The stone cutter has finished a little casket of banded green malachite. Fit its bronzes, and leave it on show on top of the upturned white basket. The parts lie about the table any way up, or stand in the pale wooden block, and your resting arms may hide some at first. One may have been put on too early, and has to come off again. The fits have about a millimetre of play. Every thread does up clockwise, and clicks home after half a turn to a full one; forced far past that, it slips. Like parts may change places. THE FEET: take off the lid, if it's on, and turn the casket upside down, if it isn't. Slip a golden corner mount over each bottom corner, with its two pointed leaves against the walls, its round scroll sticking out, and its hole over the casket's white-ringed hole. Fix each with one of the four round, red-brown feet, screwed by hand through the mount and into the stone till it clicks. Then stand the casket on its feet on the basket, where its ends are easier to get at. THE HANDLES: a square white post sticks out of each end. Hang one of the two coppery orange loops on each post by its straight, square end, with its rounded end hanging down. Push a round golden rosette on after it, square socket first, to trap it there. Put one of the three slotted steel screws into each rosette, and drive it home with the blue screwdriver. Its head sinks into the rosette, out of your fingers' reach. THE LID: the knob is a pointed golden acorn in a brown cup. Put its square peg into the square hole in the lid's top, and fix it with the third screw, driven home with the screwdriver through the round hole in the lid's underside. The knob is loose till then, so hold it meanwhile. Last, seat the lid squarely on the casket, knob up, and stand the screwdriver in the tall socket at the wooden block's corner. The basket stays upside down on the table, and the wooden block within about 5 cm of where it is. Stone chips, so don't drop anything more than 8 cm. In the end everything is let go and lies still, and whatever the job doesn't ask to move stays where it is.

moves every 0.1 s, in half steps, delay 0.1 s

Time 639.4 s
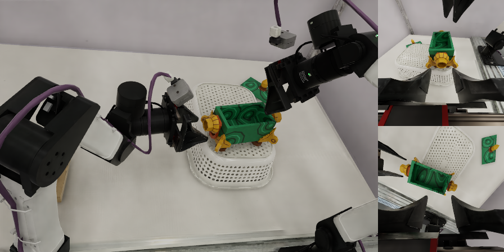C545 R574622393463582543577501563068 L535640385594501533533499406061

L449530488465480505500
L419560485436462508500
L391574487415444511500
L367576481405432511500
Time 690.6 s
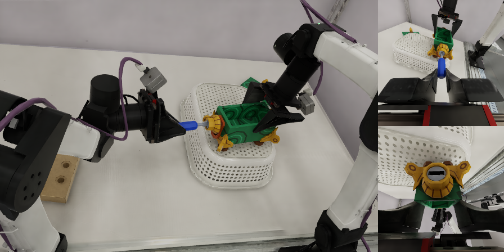C545 R566642396475596489532497405075 L524638381594504535535482408021

L501494506588496532490
L501496508588496532490
L500494510590496530490
L500488510592496531490
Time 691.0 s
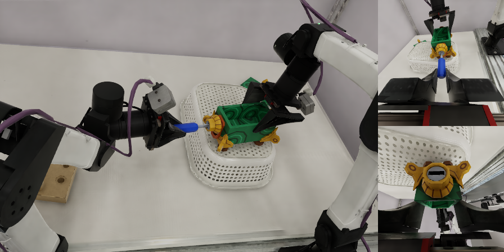C545 R566642396475596489532497405075 L525639380593504535533523409021

L500484510593496529490
L499482508593496529490
L501480506593496527490
L501480506595496527490
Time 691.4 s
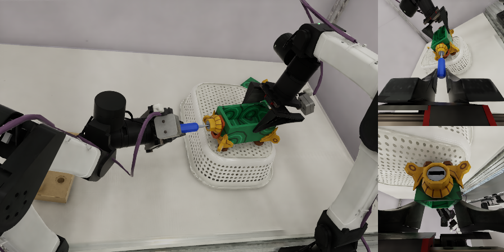C545 R566642396475596489532497405075 L525639380593503536528557423021

L501480506595496527490
L501480506595496527490
L503480507595496527490
L503482505593496527490
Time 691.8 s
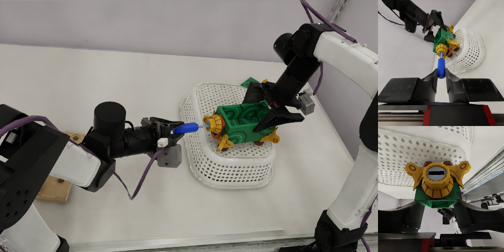C545 R566642396475596489532497405075 L525639379593502536517585451021

L504484503591496526490
L504494503570498521490
L506506503550498516490
L504504503531498509490
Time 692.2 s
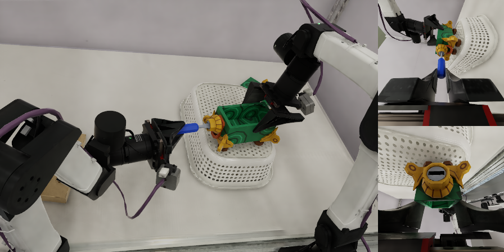C545 R566642396475596489532497405075 L525640379593501537505599486021

L504502503517498505490
L504502503510500502490
L504502503
L504502503
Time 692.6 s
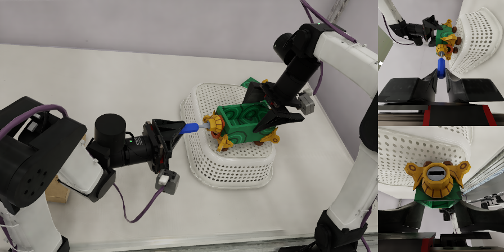C545 R566642396475596489532497405075 L525640379593500537503600493021

L504502503
L502502502
hold
hold
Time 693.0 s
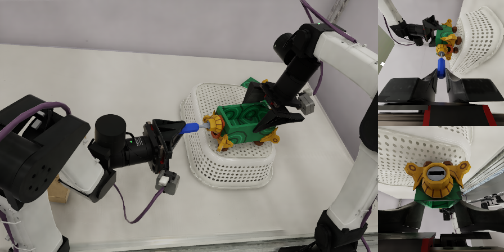C545 R566642396475596489532497405075 L525640379593499537503600494021

hold
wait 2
L500500500504500501490
L500498500508500503490
L500500500510500504490
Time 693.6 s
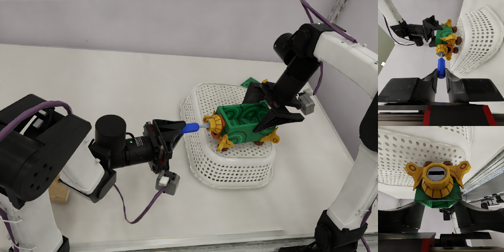C545 R566642396475596489532497405075 L525640379593499537503600496021

L500502500508500503490
hold
hold
L500502500496500499490
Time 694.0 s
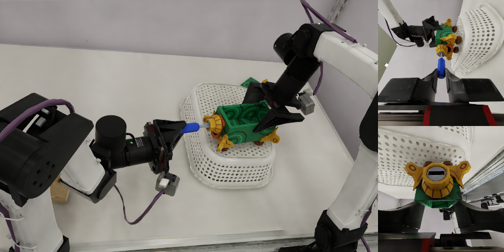C545 R566642396475596489532497405075 L525640380593499537502600499021

L500504500488500498490
L500504498486500496490
L500502498485500496490
L497502495486502496490
L493500493488502498490
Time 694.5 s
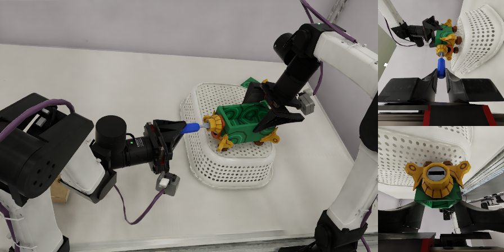C545 R566642396475596489532497405075 L525640380593499537502600497021

L483500489490502498490
L474502488490502498490
L472502487492500499490
L475502492492500499490
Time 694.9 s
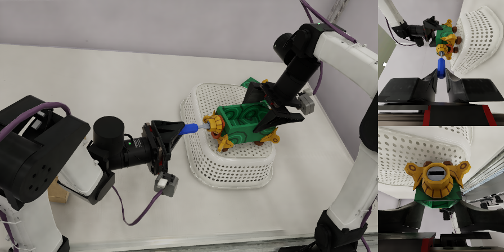C545 R566642396475596489532497405075 L524640378593499536503600496021

L482500497492498499490
L486500502492498499490
L488502502492498499490
L488504502492498499490
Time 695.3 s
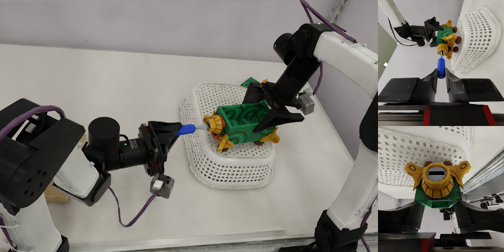C545 R566642396475596489532497405075 L523639377593498536503600497021

L488506502490498498490
L490504502490498498490
L491502505492498499490
L496502501
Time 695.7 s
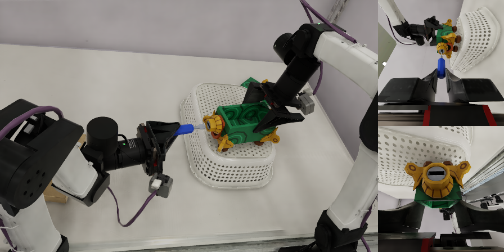C545 R566642396475596489532497405075 L522640377593499537504600495021

L498504502
L500506500
hold
hold
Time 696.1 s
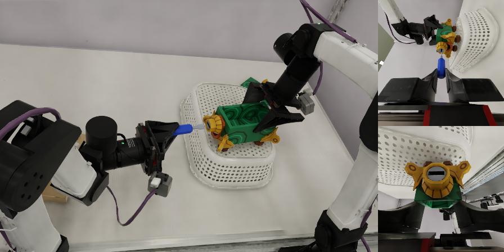C545 R566642396475596489532497405075 L521640378593499537504600492021

hold
R500500500500502500517
R500500500500502500517
R500500498500502500517
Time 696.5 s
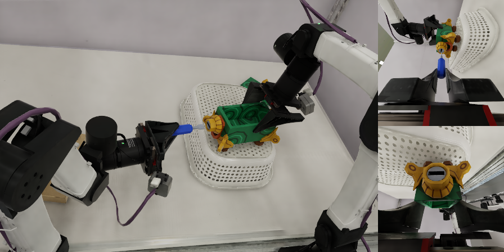C545 R566643396475596487531495405088 L521640378593499537504600492021

R500490502
R499480504508498503500
R499480504508498503500
R499480504508498503500
R499480504510498504500 L482542487476500510490
R499482506508498503500 L464584474452500521490
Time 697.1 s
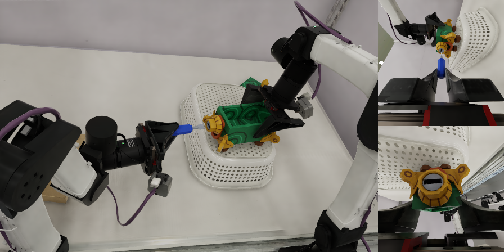C545 R566644395476596485530493405090 L521641377593500537503600491021

R502478498504498501500 L414596440423486541490
R507476493498496500500 L378592412404472558490
R514464490494496497500 L358544401405462566490
R521452485492496497500 L338518398401452574490
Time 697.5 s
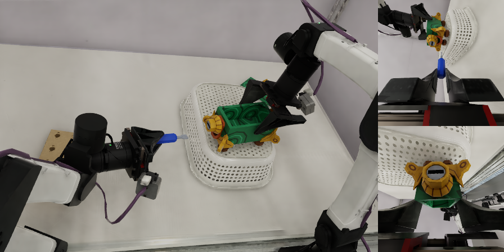C545 R566641396475596489531497405090 L512646373590517541495596472021

R524446492492498497500 L313492404398438581490
R525452496492500497500 L288462396397430589490
R524470502492500497500 L271456387392424594490
R521490505493500495500 L258460377388420598490
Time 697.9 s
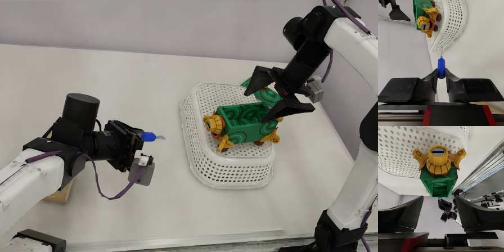C545 R567628397473596493532502405090 L497642373574546549485583446021

R525502524502496488500 L251482368379418599490
R530504543515492484500 L252502362375418600490
R542482583542488476500 L262528364374420596490
R553462616563484469500 L285542371377428586490
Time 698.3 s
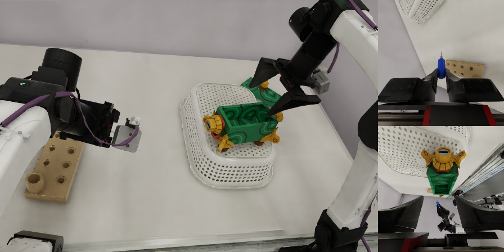C545 R570625400477597500535508407090 L469636367533583544488550414021

R560456645575480461500 L329556392396442569490
R563462664577478457500 L369554417417454552490
R565506666561478449494 L424540444449474530490
R567542666547480445494 L465532466472486514490
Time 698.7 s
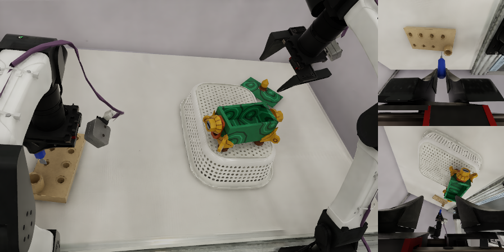C545 R576615418490593534547535419090 L447647356499600505505505400021

R567578664534482438488 L489518478487496506490
R567598664526482435492 L497512481490498502490
R567604664522484435487 L498506486494498501490
R569606665522484435492 L498502490
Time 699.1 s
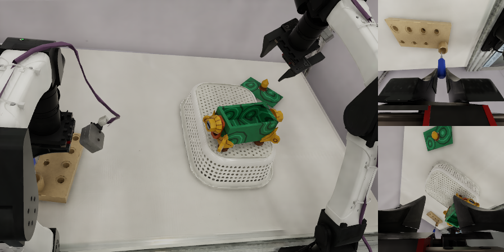C545 R582626435507590544562530428077 L446649355498600501507501400021

R569600665522484435488 L498502490
R572594663525484433493 L498502488494500501490
R568590662524486435488 L498500488494500501490
R564592658524486439492 L500500490
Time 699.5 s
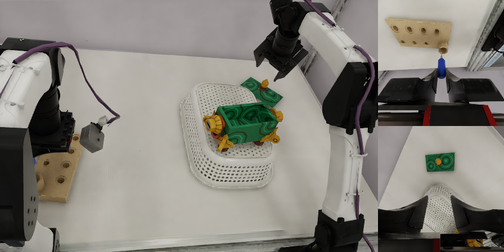C545 R589643455527582550576514436064 L446649355498600501507502400021

R553592628520492452492 L499500492
R546592596515496466500 L499500492
R536572554509500479500 L501500492
R530562527504504486500 L501500494
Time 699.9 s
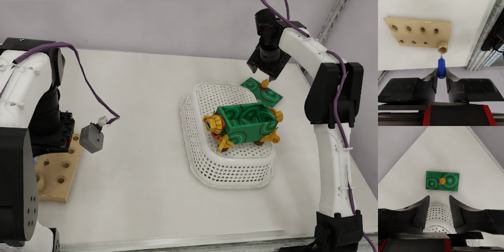C545 R593657470538573557582502443055 L445649354497600501507501400021

R526552512500504490500
R525544508499506492500
R523536510499506494500
R525536508499506494500
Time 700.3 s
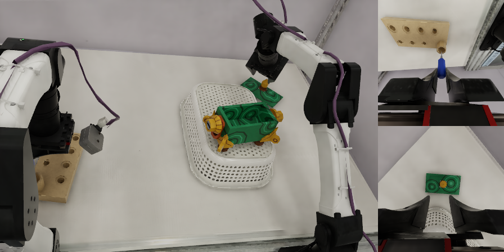C545 R593660471538572558582502443055 L445649354497600499507500400021

R523536508499506494500
R523536508499506494500
R521534505499504494500
R516528502497504495500
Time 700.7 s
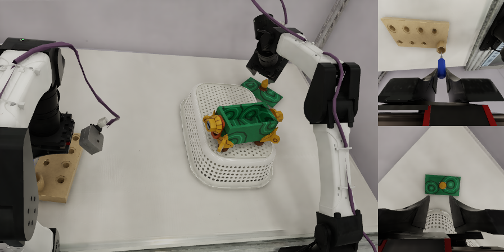C545 R595663472541571557581501442055 L445649354497600499507499400021

R508514501
R501498504
R497486506
R495482505
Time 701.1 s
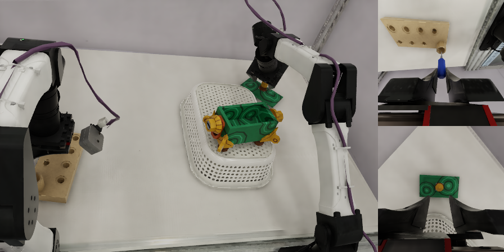C545 R597667471542572555581498441055 L445649354497600499507499400021

R495482505
R495484503
R498490500
R498496498
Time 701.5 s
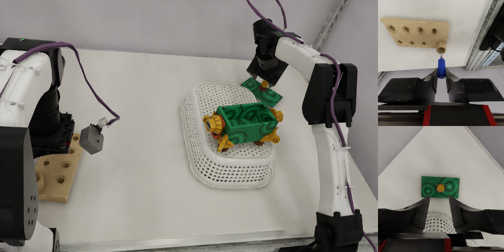C545 R597665473542571557581499441055 L445649354497600499507499400021

R499498496
R499498496
R499498496
hold
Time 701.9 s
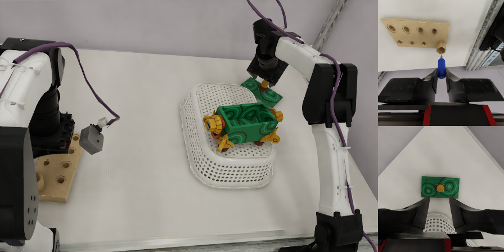C545 R597665472542571556581499441055 L445649354497600499507499400021

hold
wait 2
L501502506502494500490
L502506510504490501490
L504518513506490501490
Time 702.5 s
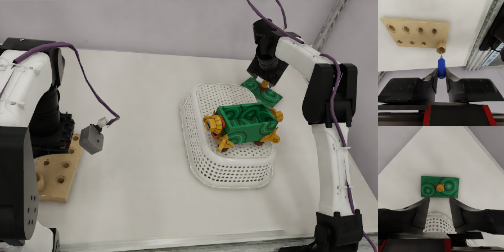C545 R597665472542571556581499441055 L445649353497600499508499400021

L504526515506494501490
L502536512506498501490
L503546507
L504546503
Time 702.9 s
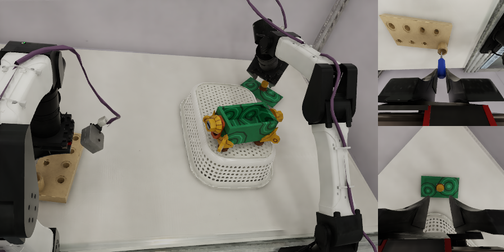C545 R597665472542571556581499441055 L445652354497600500512500401021

L504542501500502500490
L504532501
L504524499498502500490
L505518497
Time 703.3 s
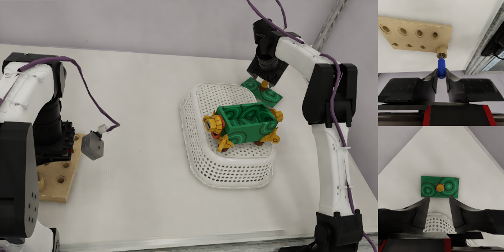C545 R597665472542571556581499441055 L445656354497600499512500401021

L505516497
L505514497
L505514497
L505512497
L505512497
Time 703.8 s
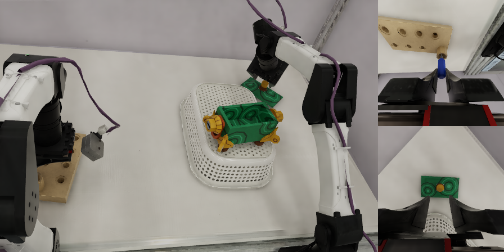C545 R597665472542571556581499441055 L445657354497600499512499401021

L504510499
L502506500
hold
hold
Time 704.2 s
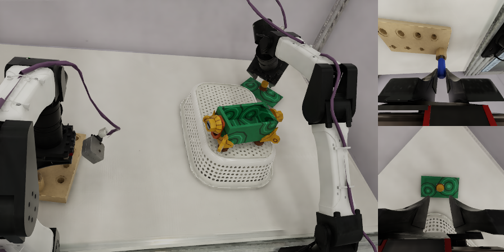C545 R597665472542571556581499441055 L446659354497600498511499401021

hold
hold
L502502500
L504504503502500500490
L503508505
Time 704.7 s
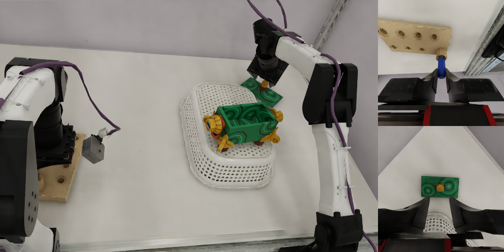C545 R597664472542571556581499441055 L446659354497600499511499401021

L503514507
L503518507
L501522506
L501522504
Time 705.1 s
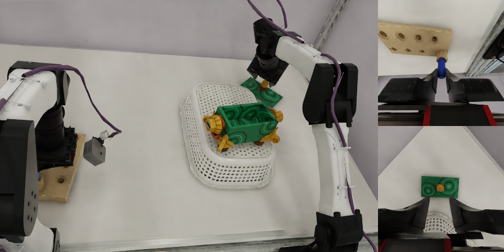C545 R597664472542571556581499441055 L446661354497600499510499401021

L500518502
L500512502
L500508500
hold
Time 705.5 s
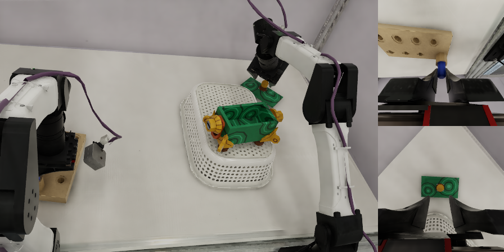C545 R597664472542571556581499441055 L447664354497600498511499401021

hold
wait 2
L500500500500500500533
L500500500500500500533
L500500500500500500530
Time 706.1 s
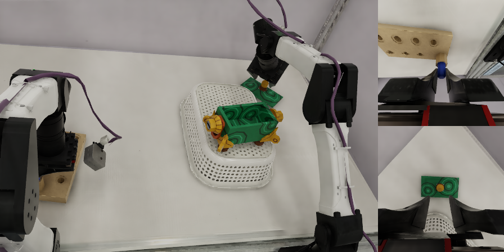C545 R597665472542571556581499441055 L447664354497600499511499401051

hold
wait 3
R507510507502506500500
R512520512504514503500
R517528521504512503500 L501492492496500499500
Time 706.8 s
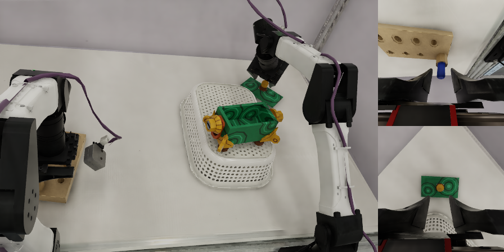C545 R597665472542571556580499441055 L447664354497600499511499401053

R522536530504508501500 L502484486494500499500
R526546530500506500500 L502464484492500499500
R528556531 L502442484492500499500
R522552526 L503428494498500500500
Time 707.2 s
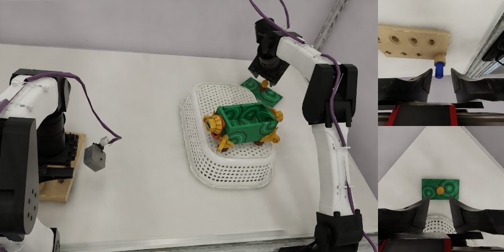C545 R599666474543571556578501438055 L447662353497600496511497401053

R515542523 L502426498
R507530517 L502442498502500500500
R505526517 L500454502502500500500
R503526517 L500472500
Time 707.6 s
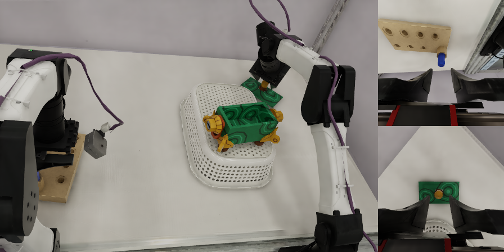C545 R600668475544571555578501437055 L447654354497600498511499401053

R504526515 L500480498
R506526515 L500486498
R506526515 L500486498
R504526513 L500486500
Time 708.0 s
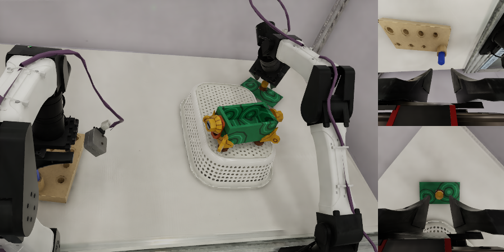C545 R600669476543571556578501437055 L447653354497600498511499401053

R505520507 L500486500
R504508503 L500488500
R500494502 L500492500
R500490502 L500496498
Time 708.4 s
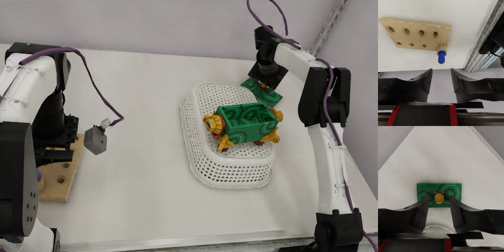C545 R601673477544571554578500437055 L447652354497600499511499401053

R500490502
R500492502
R500492500
R500494498
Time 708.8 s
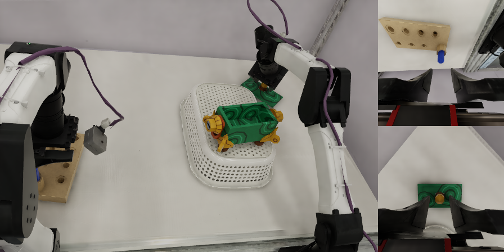C545 R601672477544571555578500437055 L447651354497600498511499401053

R500496498
R500496498
R500496498
hold
R500496498500502500460
R500496498500502500460
R500498498500502498460
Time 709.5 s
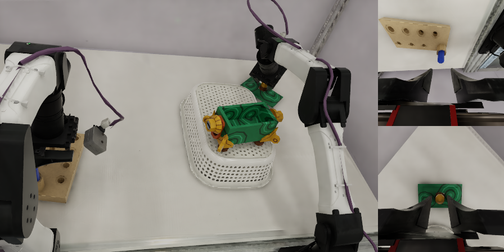C545 R601672477544571555578500437022 L447651354497600498511499401053

R498496498500500500479
R498496498500502500479
R498496498500502500479
R500498498 L531498509504494485500
R498498500 L563494514505488468500
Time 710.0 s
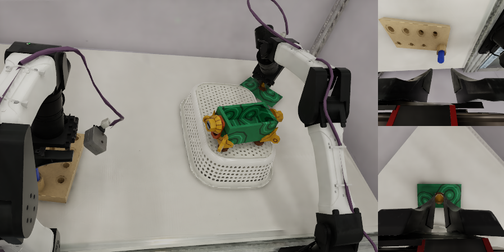C545 R601672477544571555578500437022 L447651354497600499511499401053

R501488492496500497490 L616480536511484443506
R502480486494500497490 L656470551514482423506
R498446488496496497490 L684460565516482411509
R493412491502492498490 L695456573517484405505
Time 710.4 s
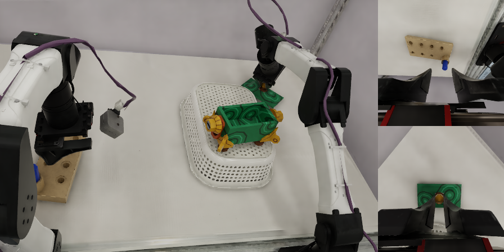C545 R602672475544573552578498437022 L461647360518598507516504401059

R479370477508484499490 L697450583521484404508
R470340459512474500490 L698440596525484403505
R460314435512468502490 L697428602528484401508
R452306422512464502490 L696418604530486399505
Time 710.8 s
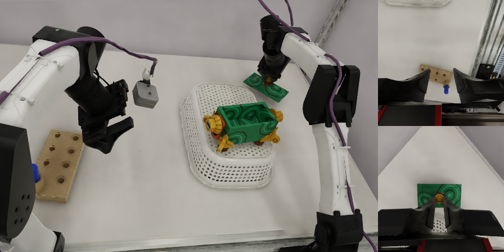C545 R600655470541572555581498442022 L491638371558579521526507404068

R445318423510462500490 L692418593528490399508
R446348419506460499490 L688412582530492401505
R443382414503456496490 L668420567526494411507
R437400409502452498490 L650428554525496421500
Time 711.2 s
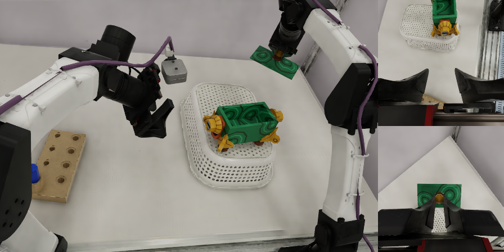C545 R594628461532567567589504454022 L514633380580552530533503406076

R428426392500446498490 L610462533517500444500
R419440382500442498490 L574496518508502465500
R412468363498436498490 L538506514503502480500
R409486358498434498490 L521504511504502488500
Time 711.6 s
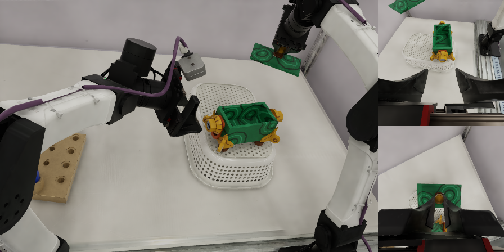C545 R585616443516568571597503475022 L530630383589531533534499406079

R408502352496432497490 L511500510505502493500
R407504356496432497490 L509502507505502495500
R406500364500434500490 L507504505505502495500
R406500366500436500490 L507504505505502495500
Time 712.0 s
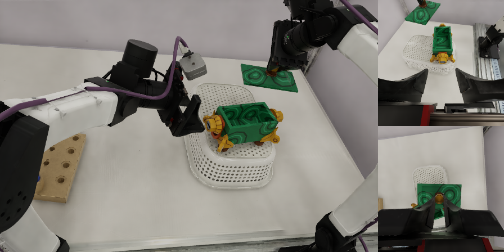C545 R573614417495571570600501506022 L531629383590529533535498406079

R422516393500448500490 L505506505505502497500
R435532421502460502490 L506504503
R464548460498476500490
R478554488498486498490
